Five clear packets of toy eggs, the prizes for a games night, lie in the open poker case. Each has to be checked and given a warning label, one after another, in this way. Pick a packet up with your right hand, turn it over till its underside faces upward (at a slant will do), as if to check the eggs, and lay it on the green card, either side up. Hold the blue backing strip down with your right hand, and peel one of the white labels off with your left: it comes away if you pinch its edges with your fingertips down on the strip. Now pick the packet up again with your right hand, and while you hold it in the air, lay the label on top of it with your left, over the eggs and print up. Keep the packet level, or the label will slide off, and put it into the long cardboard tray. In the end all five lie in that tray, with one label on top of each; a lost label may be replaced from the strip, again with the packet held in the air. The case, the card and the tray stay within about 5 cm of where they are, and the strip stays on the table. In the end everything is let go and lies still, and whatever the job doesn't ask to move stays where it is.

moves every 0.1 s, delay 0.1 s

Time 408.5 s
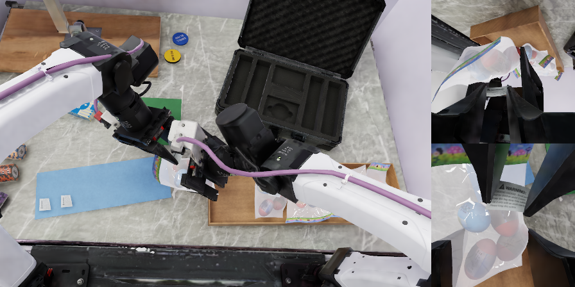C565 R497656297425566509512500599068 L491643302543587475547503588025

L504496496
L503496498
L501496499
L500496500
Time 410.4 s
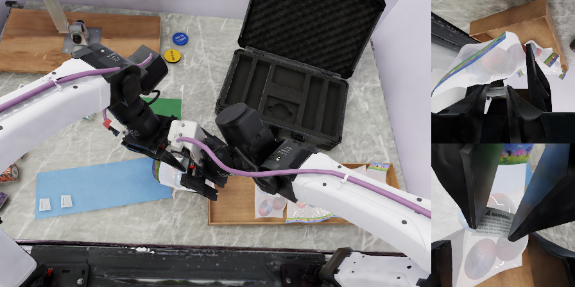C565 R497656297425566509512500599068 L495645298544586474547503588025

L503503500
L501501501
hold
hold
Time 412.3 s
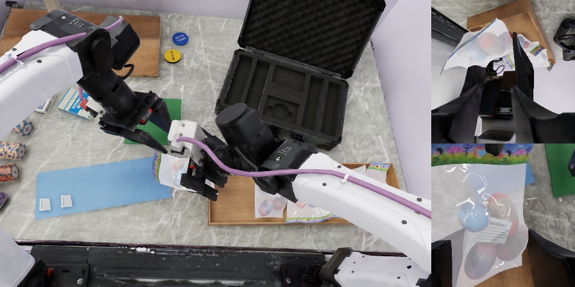C565 R497656297425566509512500599069 L486635305546586477544500590037

R514502498500520499500 L467500495500497507507
R517498499501525499500 L463504494501495508500
R517492503502529501500 L463510490501494509500
R517491506503531501500 L464513490500494510500
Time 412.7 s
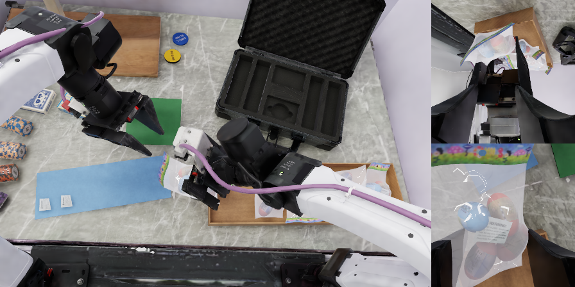C565 R500659294429569518526502596069 L478635304544587479540502592046

R519494507502532500500 L465515493501493510500
R521496507502533500500 L466516496501493510500
R522497507502533500500 L466516498502492510500
R524498506502534499500 L466515499502492510500
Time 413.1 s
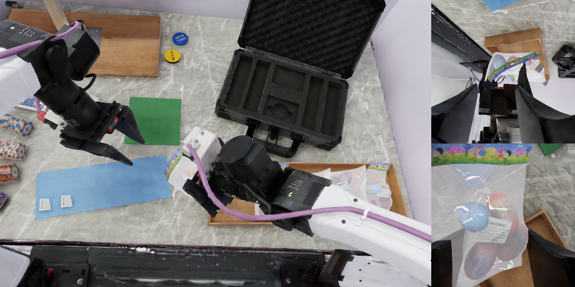C565 R504658293437569535550502587069 L469638300539590482534505594046

R525498506502534499500 L465516498502491510500
R527499505501535498500 L465516498502491510500
R531502504500535497500 L465516497502491511500
R533503503500535496500 L466515498502491511500
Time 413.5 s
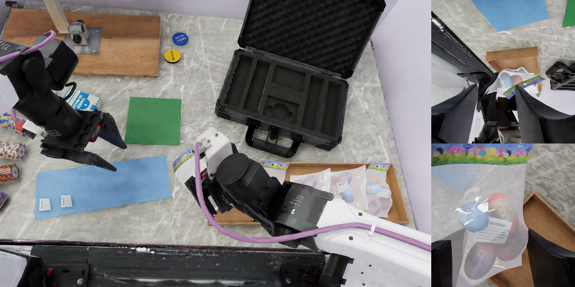C565 R507658293448568551571502570069 L461641298534593486526505597046

R534502503501535496500 L466516498501490511500
R534501503501535496500 L465516498501490511500
R534499504502536496500 L464517497501490511500
R533497505503536496500 L464516497501491511500
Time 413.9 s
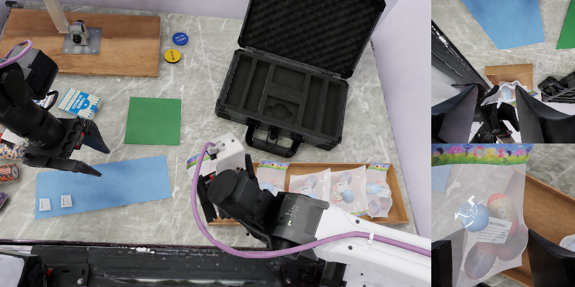C565 R513660291465571561588502548069 L452645296528596491517504598046

R531496505503536495500 L464516496501491510500
R530497505504535495500 L464516496500491510500
R527504506504529495500 L464516495500491511500
R525511507505522495500 L465516495500492511500
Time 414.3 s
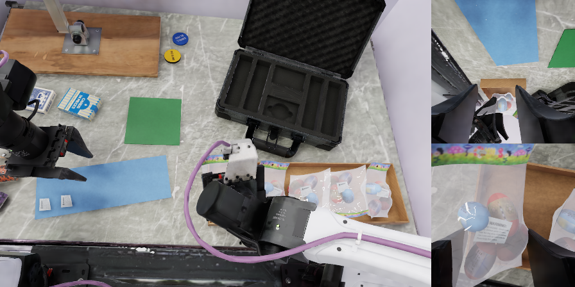C565 R519662290485573566598501521069 L444648294523597495506504600046

R520507507505514496500 L473512497500495509500
R517509507505509496500 L474512497500495508500
R516511506505506495500 L476511498500496508500
R515514506505504494500 L475512496499496508500
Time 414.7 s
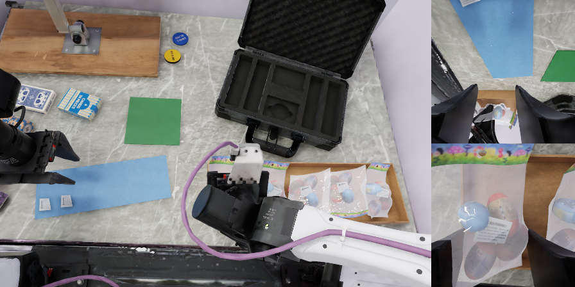C565 R521666290493574567600501509069 L438651293518598498499503600046

R513510507505504495500 L480509497499498507500
R511507507506503496500 L481508498499499506500
R510504508506503496500 L482508497499499506500
R510506508506503496500 L482508497499499506500
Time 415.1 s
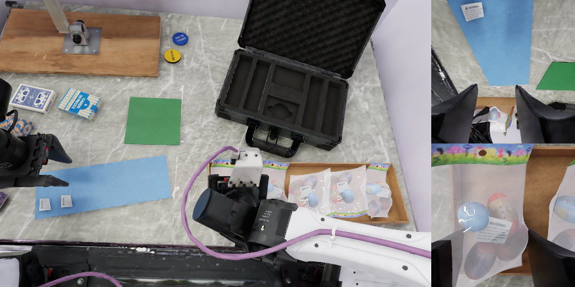C565 R522670290494574567600501507069 L434652292514599499494502600046

R511506507506503495500 L482508496499499506500
R512507507506503495500 L483507497499499506500
R512506507505503495500 L482508496499499506500
R511503507505503495500 L485507497498500505500
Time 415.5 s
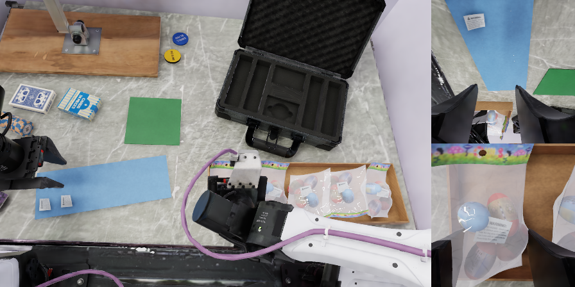C565 R522673290494574567600501507069 L431654292512599500491501600046

R511501507505503495500 L487506497498500505500
R511499507505503495500 L490505498498501504500
R512498507505502495500 L491505498498501504500
R513498506505502495500 L491504498498501504500
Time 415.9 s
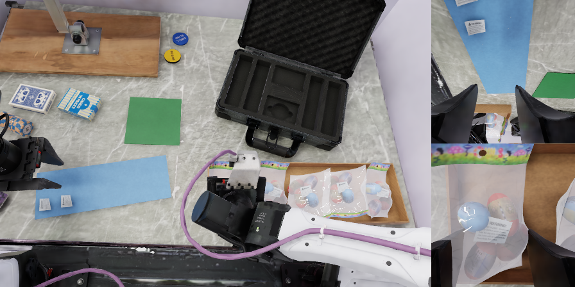C565 R521674290494574567600501507069 L430654291511599501490500600046

R513498506505502495500 L491504498498501504500
R512498506505502495500 L492504498498501503500
R509497505504502496500 L494503499
R507497503503501497500 L497503499
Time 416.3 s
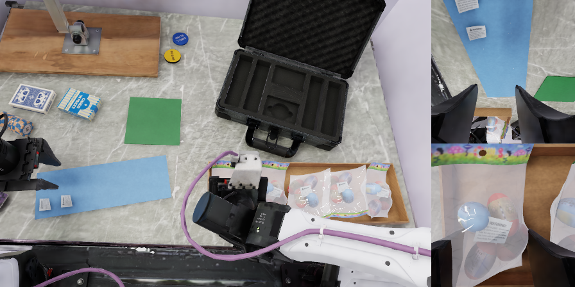C565 R523674291497572570600499506069 L428655291508600500490500600046

R505499501 L499502500
R504500500
R503500499
R502501498
